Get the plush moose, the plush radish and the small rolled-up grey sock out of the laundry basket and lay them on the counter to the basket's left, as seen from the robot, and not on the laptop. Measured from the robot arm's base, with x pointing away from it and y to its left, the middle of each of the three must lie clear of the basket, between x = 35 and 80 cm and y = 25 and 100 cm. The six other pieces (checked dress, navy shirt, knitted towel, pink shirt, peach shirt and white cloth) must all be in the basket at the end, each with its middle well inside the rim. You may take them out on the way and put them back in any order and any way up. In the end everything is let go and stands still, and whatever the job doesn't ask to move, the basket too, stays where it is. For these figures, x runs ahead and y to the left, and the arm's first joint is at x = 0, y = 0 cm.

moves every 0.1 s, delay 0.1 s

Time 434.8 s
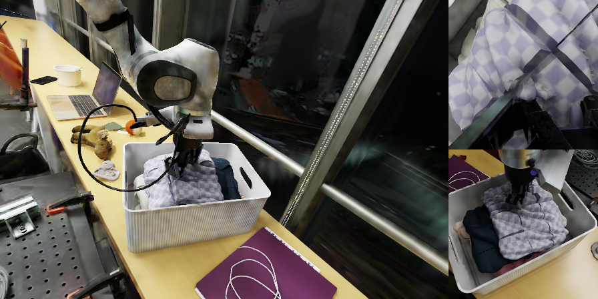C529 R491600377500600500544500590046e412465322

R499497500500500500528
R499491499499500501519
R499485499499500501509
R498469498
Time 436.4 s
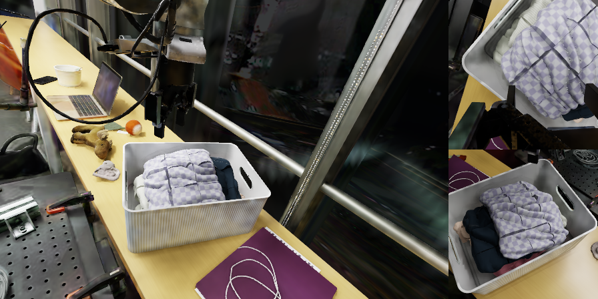C529 R481561370500600504542497591075e392453298

R500503498496503500500
R501502498496502500500
R502501499
R503501500
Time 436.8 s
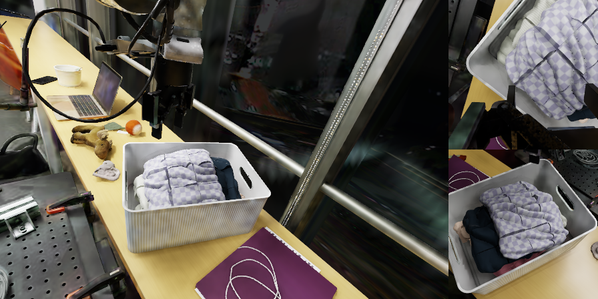C529 R480562369500600501544500590075e392453299

R504500501
R504500502
R504500502
R502500502
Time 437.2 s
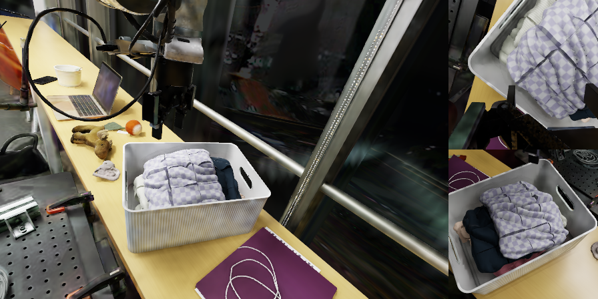C529 R480562369500600500544500590075e393453299

hold
hold
hold
hold
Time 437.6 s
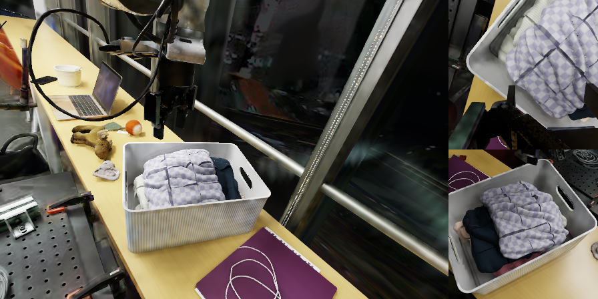C529 R481562370500600499544501590075e393453300

hold
hold
hold
hold
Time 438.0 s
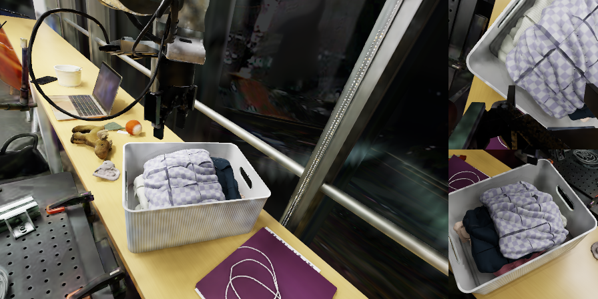C529 R481562370500600499544501590075e393453300

hold
hold
hold
hold
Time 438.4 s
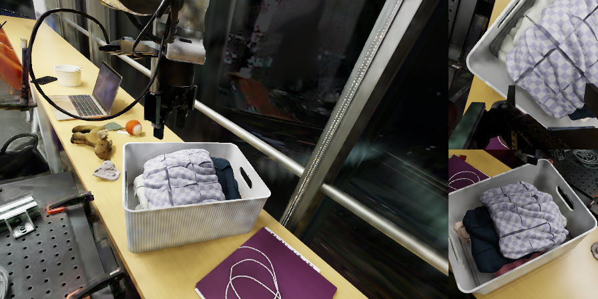C529 R481562370500600499544501590075e393453300

hold
hold
hold
hold
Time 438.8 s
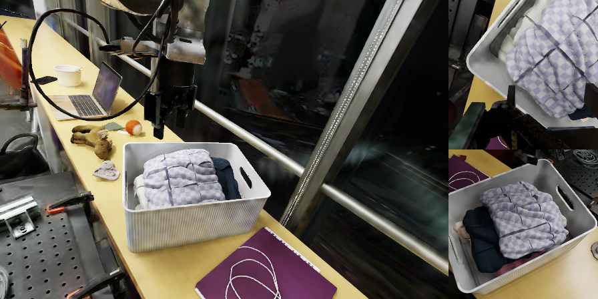C529 R481562370500600499544501590075e393453300

done
